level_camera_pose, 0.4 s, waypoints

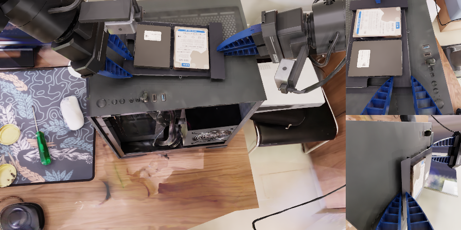R 124 461 331, -85 52 9, -52 -85 4, 8. L -75 454 280, 55 84 -1, -2 0 -100, 33. Camera 855, 4 93 36, 100 -4 0
R531615333415552509448415504008 L481614320555584499498500400033

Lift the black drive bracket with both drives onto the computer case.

R533616332415552509448415504023 L482614320555584499498500400020
